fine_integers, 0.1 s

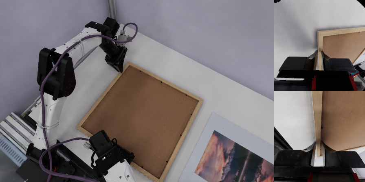R 174 62 22, 20 9 -98, 98 3 20, 23. L 496 340 33, 27 -31 -91, 4 -94 33, 16. Camera 137 -6 756, 37 26 -89, 57 -82 0
17378,6229,2165,21101,21973,3154,2269,49596,34021,3308,27885,1162,3694,1629

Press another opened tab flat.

17126,5936,1577,21198,22110,2784,1976,49450,34153,2768,27909,1235,3528,1594
